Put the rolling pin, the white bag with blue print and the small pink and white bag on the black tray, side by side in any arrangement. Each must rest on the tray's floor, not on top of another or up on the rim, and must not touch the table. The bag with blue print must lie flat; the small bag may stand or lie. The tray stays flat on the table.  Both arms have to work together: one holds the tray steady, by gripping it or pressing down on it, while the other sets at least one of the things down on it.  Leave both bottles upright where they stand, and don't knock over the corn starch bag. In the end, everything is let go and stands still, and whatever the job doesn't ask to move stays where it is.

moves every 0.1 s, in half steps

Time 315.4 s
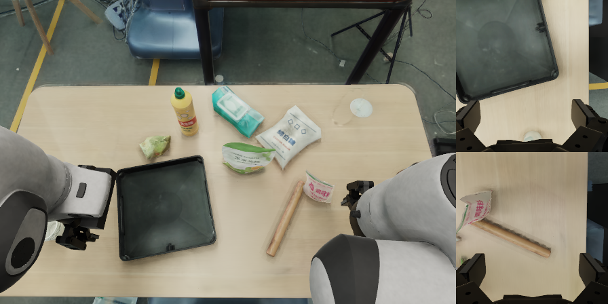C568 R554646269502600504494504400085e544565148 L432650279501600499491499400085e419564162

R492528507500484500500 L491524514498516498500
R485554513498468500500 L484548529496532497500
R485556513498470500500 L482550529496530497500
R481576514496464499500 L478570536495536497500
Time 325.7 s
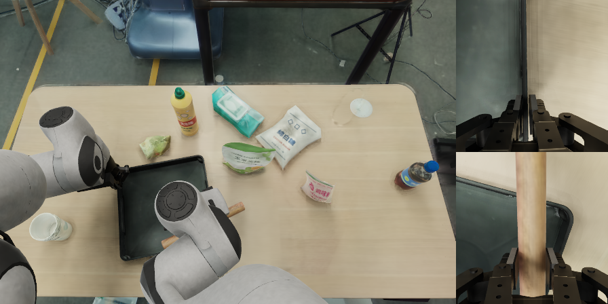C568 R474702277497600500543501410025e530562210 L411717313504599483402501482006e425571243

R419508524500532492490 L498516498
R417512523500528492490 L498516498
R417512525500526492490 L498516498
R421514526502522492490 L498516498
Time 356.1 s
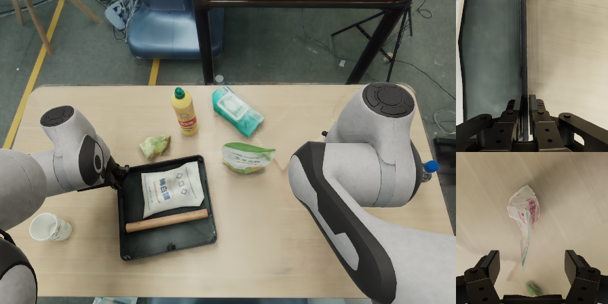C568 R556674305502600500448500415060e549557199 L411717313504598483402500482006e425571243

R527520510
R520516510
R516514510
R514512511
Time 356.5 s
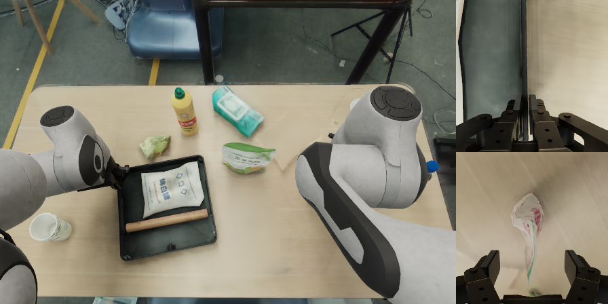C568 R560676305502600499448500415060e550558200 L411717313504598483402500482006e425571243

R514512511
R516512510
R510510510
R506506509
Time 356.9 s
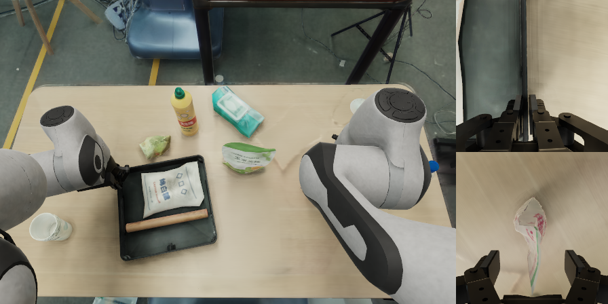C568 R562677305502600499448500415060e550558201 L411717313504598483402500482006e425571243

R502504511
R499502512
R499502512
R499502512
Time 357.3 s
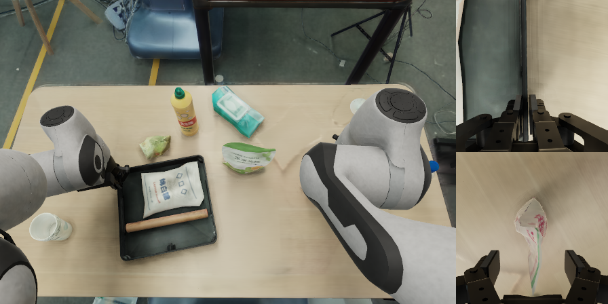C568 R562677305502600500448501414060e550558201 L411717313504598483402500482006e425571243

R498502510
R496502509
R496500509
R496500507
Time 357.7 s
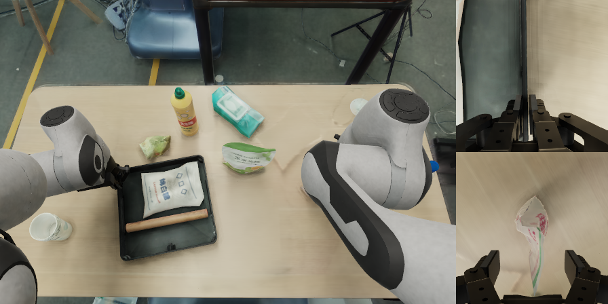C568 R562678306500600500449500414060e550558202 L411717313504598483402500482006e425571243

R496498507
R497498504
hold
hold
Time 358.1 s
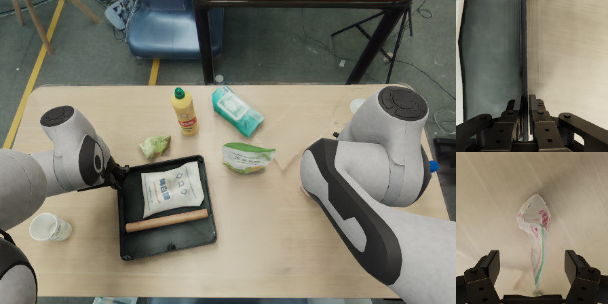C568 R562678307500600500449500414060e550558203 L411717313504598483402500482006e425571243

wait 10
R499520504
R500542508
R498566508
R499584506
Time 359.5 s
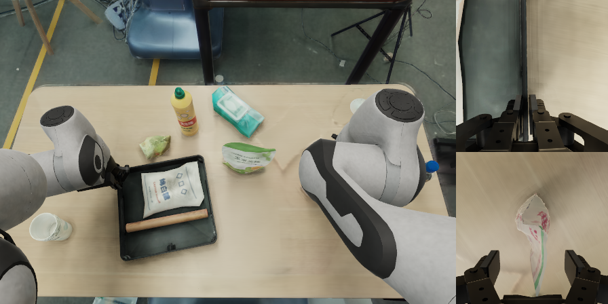C568 R562682307500600499448499414060e550559206 L411717313504598483402500482006e425571243

R499586504
R500578502
R500558502
R500544502
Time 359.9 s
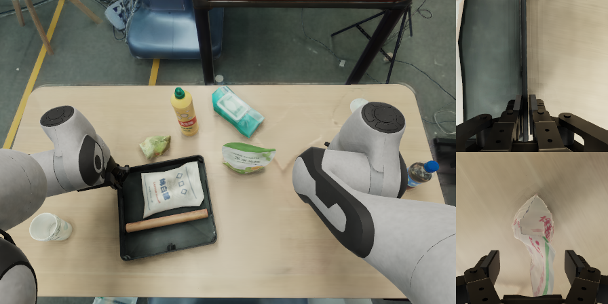C568 R562692307500600498448498415060e549561213 L411717313504598483402500482006e425571243

R500528502
R500520502
R499510496
R498506489
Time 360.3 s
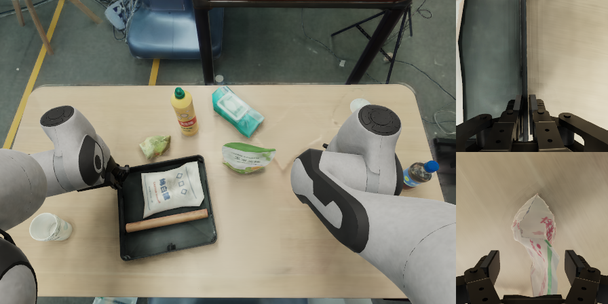C568 R562694307500600498448498415060e549562214 L411717313504598483402500482006e425571243

R498504489504500501460
R500504490504500501460
R500502492506500501460
R499500494506500499460
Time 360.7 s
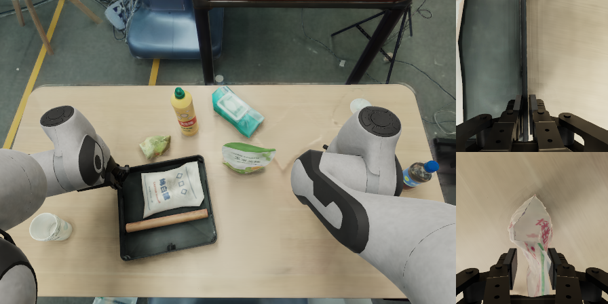C568 R562695307500600497448498415029e549562214 L411717313504598483402500482006e425571243

R499500494506500499471
R499500494504498499480
R499500494504498499480
R499500494502498500480
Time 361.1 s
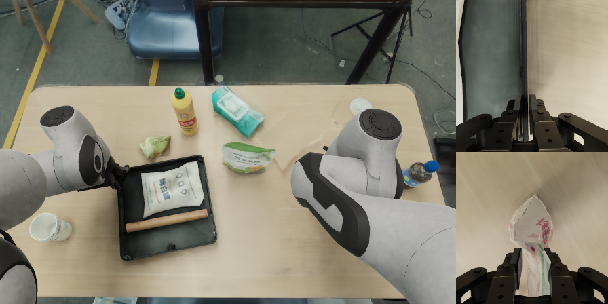C568 R562695306500600499448499415020e549562214 L411717313504598483402500482006e425571243

R499500494
R499500496
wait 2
R496472497
R493444494
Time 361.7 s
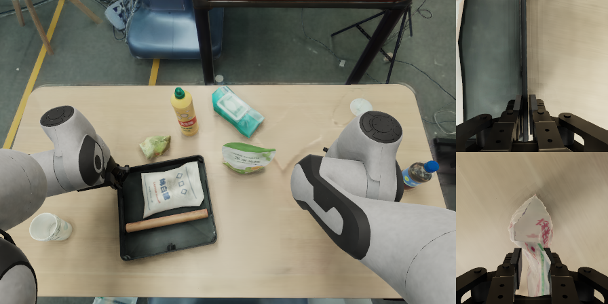C568 R562695306500600500448500414020e549561213 L411717313504598483402500482006e425571243

R462424486500492500490
R435408480500484500490
R416418474500478498490
R409434468501476496490
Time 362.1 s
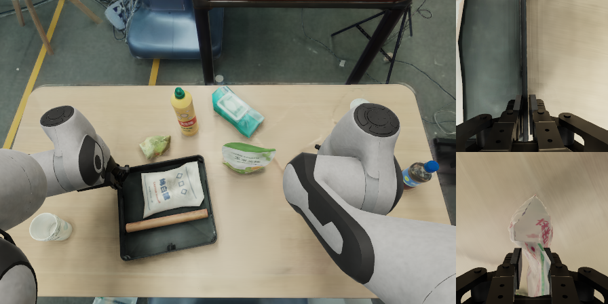C568 R552685304498600500455499411020e548559204 L411717313504598483402500482006e425571243

R419454469501476496490
R423468467501478494490
R425472470499478494490
R428472473499478494490
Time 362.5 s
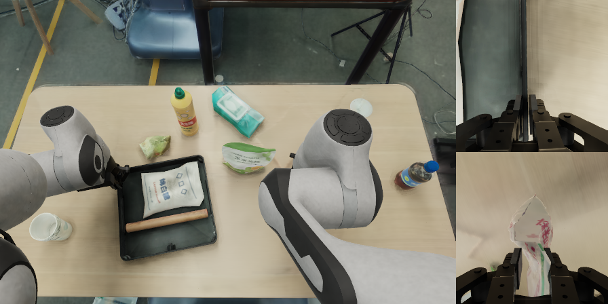C568 R540681299498600500465499406020e547557198 L411717313504598483402500482006e425571243

R426472474499478494490
R424470474501478496490
R428472475501480496490
R424474474501478496490
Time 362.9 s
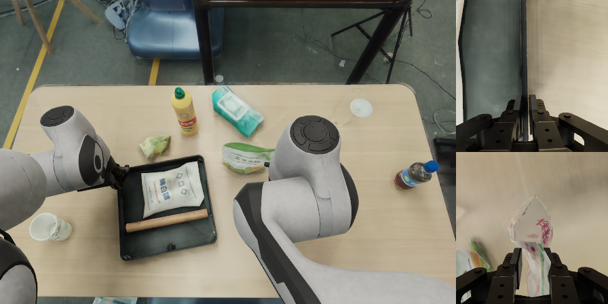C568 R526679295498600500477500403020e546557194 L411717313504598483402500482006e425571243

R420476473501478496490
R421478475501478496490
R418480474501478496490
R416482474498478498490
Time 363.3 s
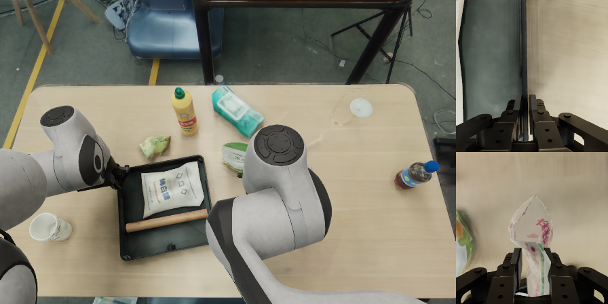C568 R513678291499600500489500401020e544556192 L411717313504598483402500482006e425571243

R419484475498480498490
R418486474498480498490
R413486476500480498490
R414488480500480500490
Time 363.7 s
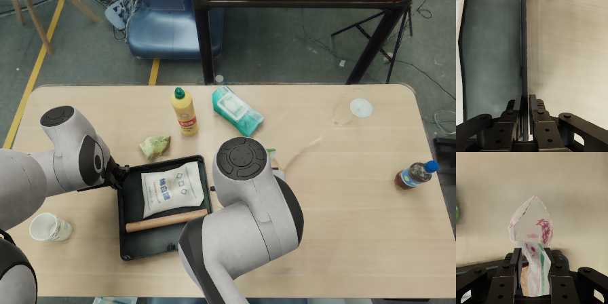C568 R501678286500600500501500400020e543556191 L411717313504598483402500482006e425571243

R410488481500480500490
R406490482500480500490
R409492487500482502490
R402498490498484502490
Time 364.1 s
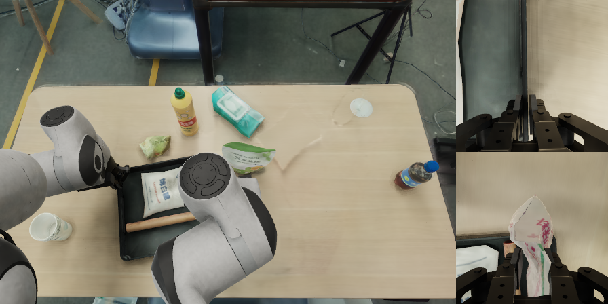C568 R490678280501600501513501401020e541557190 L411717313504598483402500482006e425571243

R402504491498488502490
R403510496498492502490
R422510502
R429512506
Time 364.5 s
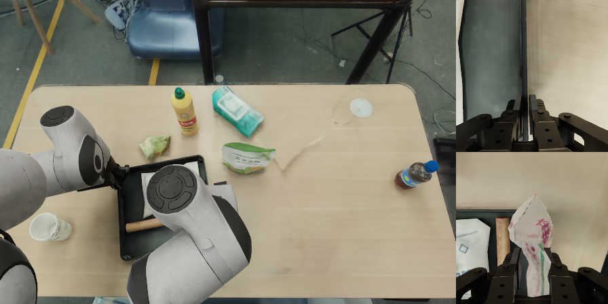C568 R479679277501600501519500402020e539557192 L411717313504598483402500482006e425571243

R439512510
R441510510
R445510511
R448508512
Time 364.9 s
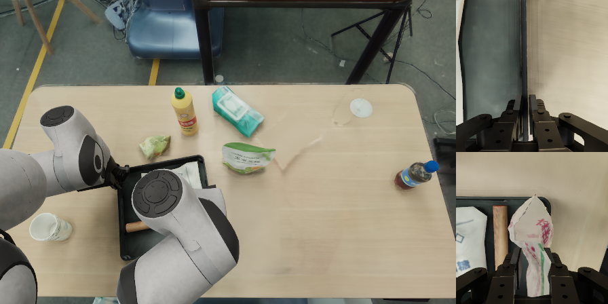C568 R475680275500600500519500402020e537557194 L411717313504598483402500482006e425571243

R452506512
R456504513
R458504514
R459504512
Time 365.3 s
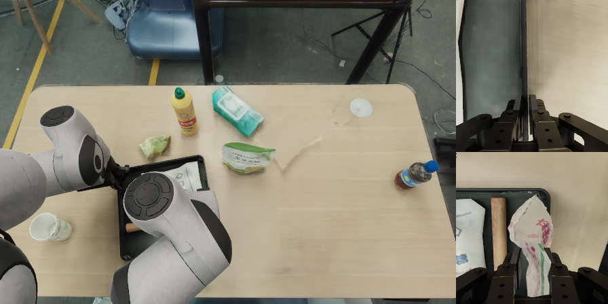C568 R471681274500600500519500402020e536558196 L411717313504598483402500482006e425571243

R461504512
R466502515
R472502517
R475500519
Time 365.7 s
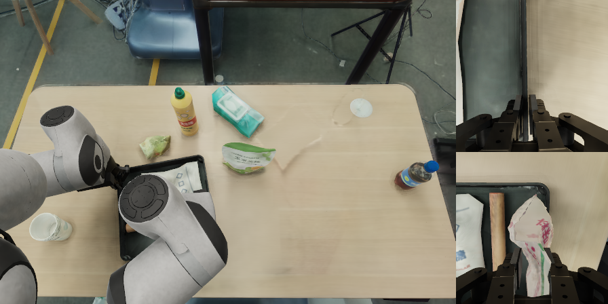C568 R469682274500600499519500402020e535558197 L411717313504598483402500482006e425571243

R475500519
R475498519
R480500518
R489502514
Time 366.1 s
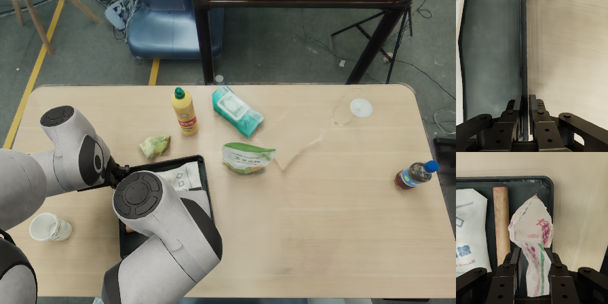C568 R466681275499600500517500402020e534558198 L411717313504598483402500482006e425571243

R498502508
R505502503
R506498499
R507496497
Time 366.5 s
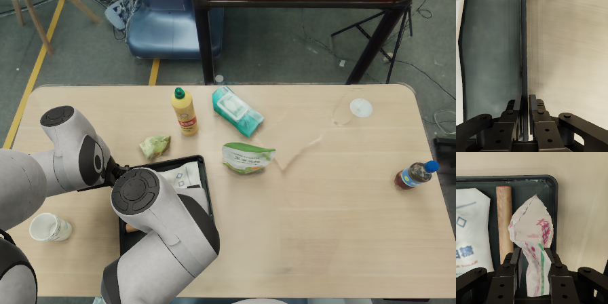C568 R466682277500600500517500401020e534559200 L411717313504598483402500482006e425571243

R505494497
R503494495
R503494496
R505494497
R505494497
R505494497
R502494498
R502496498
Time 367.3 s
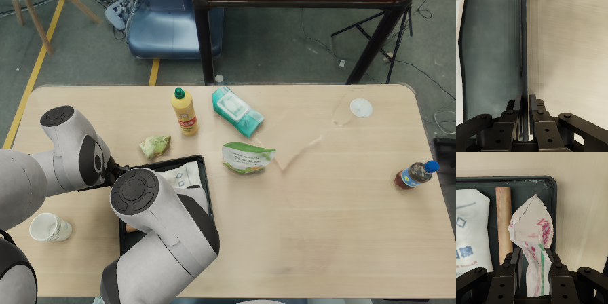C568 R466682276500600500517500402020e534559200 L411717313504598483402500482006e425571243

R502498498
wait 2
R502502498
R502502498
R494514507 L500502500
R486524518 L500500500
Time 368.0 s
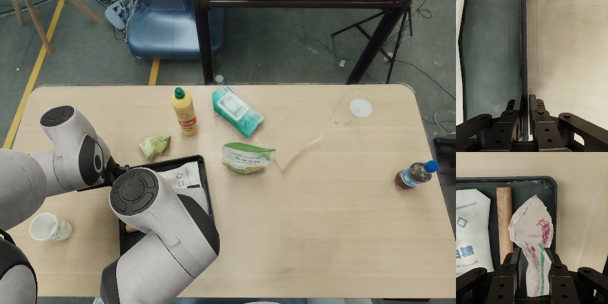C568 R466681276500600500517500402020e534559200 L411717313504598483402500482006e425571243

R486540518500498500490
R484556517
R482564517
R483566515
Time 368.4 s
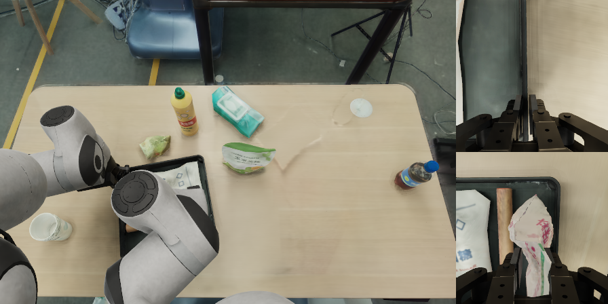C568 R466686277501600500518500402020e532560203 L411717313503598483402500482006e425571243

R485558513
R487548514
R487534512
R489526512
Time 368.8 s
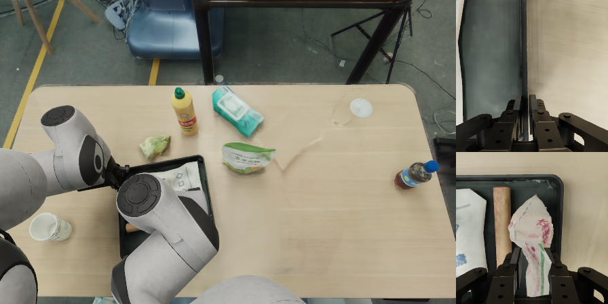C568 R466691277501600500518499402020e531561206 L411717313503598483402500482006e425571243

R495518503 L500496500
R504512493 L500494500
R504512493502500502536 L500494500500500500522
R503510495502500502536 L500494500500500500522
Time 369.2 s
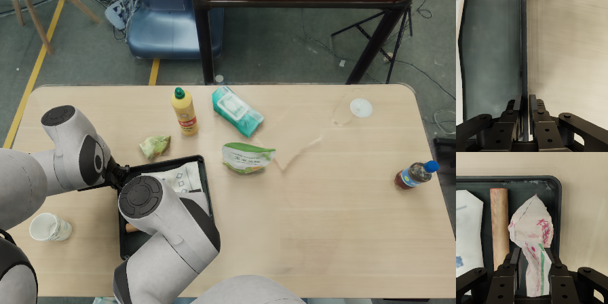C568 R466692276502600499518499402024e531561207 L411717313503598482402500482011e425571243

R500506500501500504536 L500494500500500500522
R498502502501500504527 L498492502502500500512
R498502502501500504514 L497486505
R498504502 L495486505
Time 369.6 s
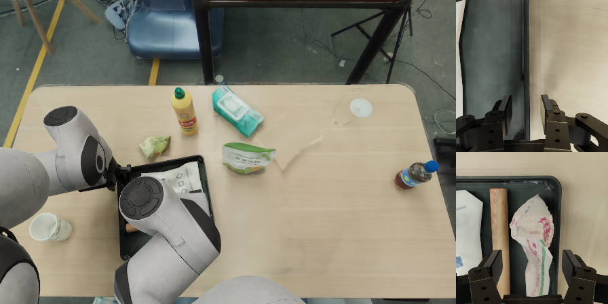C568 R466693276501600500518499402055e531561206 L412718312503598481402500481028e425571244

R498504500 L495486505
L496488501
L496490497
L499490496
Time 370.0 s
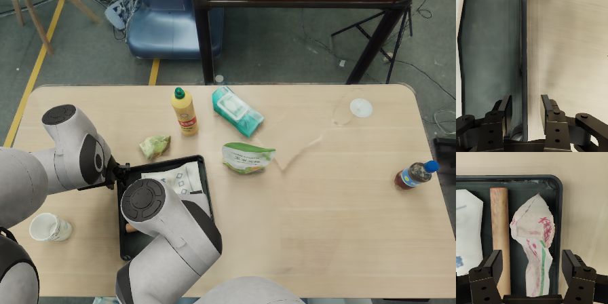C568 R466693276500600500518500402055e531561206 L411717313503598482402499481028e425571243

L501492494
L503494495
L504496493
R498470500 L504470491
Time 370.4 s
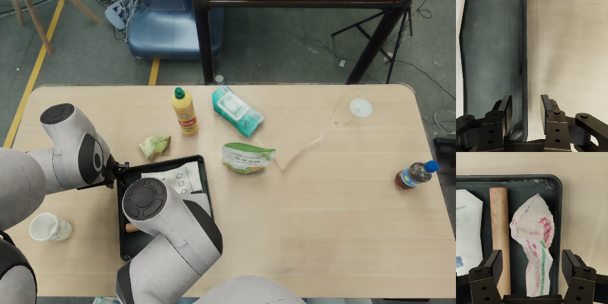C568 R466693276500600500518500402055e531561206 L411716314503598483402500481028e425570242

R498442500 L502444490
R500398500 L501402494
R500364498 L501370496
R500342498 L503348496
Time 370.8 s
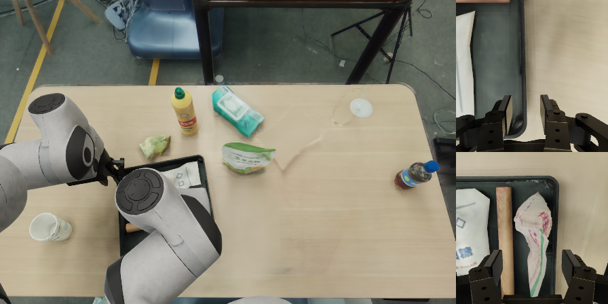C568 R466684277499600500518500402055e534559201 L411706313502598482402499483028e424566236

R498336498 L503342496
R498384498 L504388499
R498436498 L504438503
R498482500 L503482505
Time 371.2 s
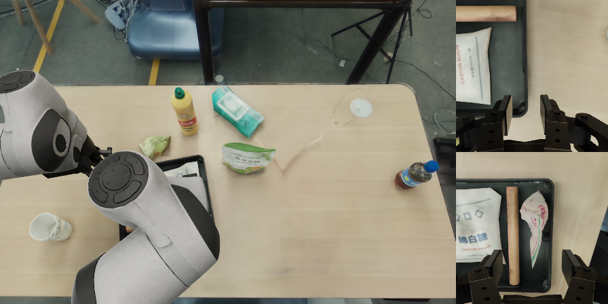C568 R467662276498600502518502402055e539557189 L411684312504599484402501482028e422560221

R498506500495500497500 L501510504
R498510502495500497500 L501516504
R496510501495500497500 L499514506
R495508503 L498510508
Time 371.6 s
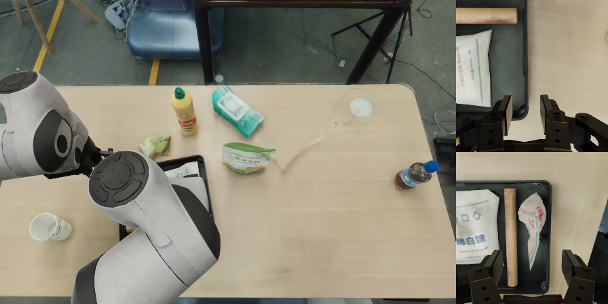C568 R467663276499600501518501402055e539557189 L412686311503598482402500482028e422560222

R493506505 L498506510
R492500507 L498500512
R495498505 L497496514
R497496504 L498496512
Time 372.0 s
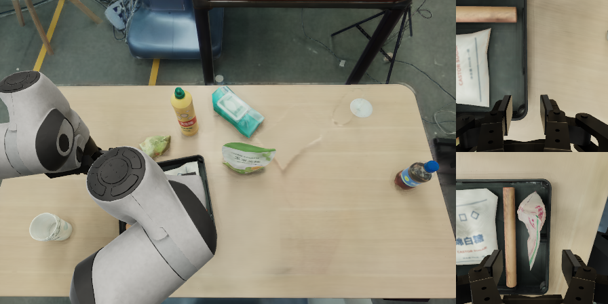C568 R466663276500600499518499402055e538557191 L411686312503598482402500481028e422560223

L499498506
hold
hold
hold
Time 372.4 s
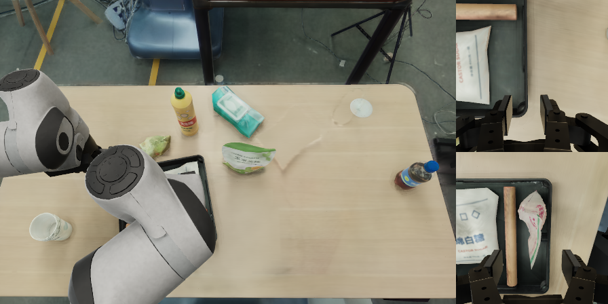C568 R466663277500600499518499402055e538557191 L411686313503598483402500481028e422561223

hold
hold
hold
hold
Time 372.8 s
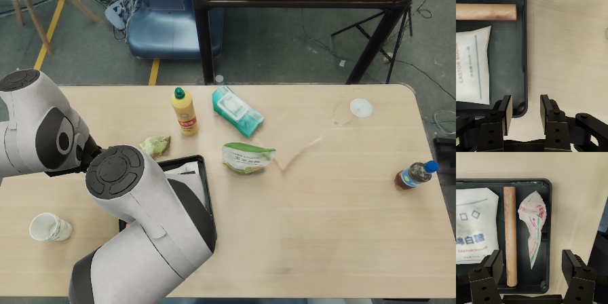C568 R466663277500600499518499402055e538557191 L411686313503598483402500481028e422561223

hold
hold
hold
hold
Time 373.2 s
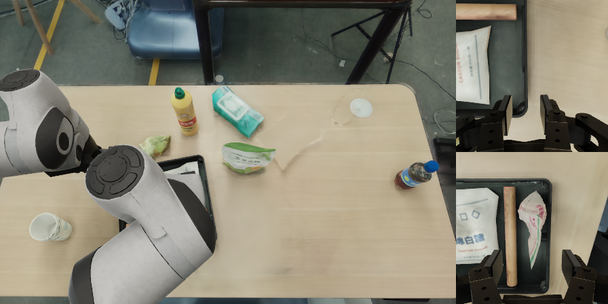C568 R466663277500600499518499402055e538557191 L411686313503598483402500481028e422561223

hold
hold
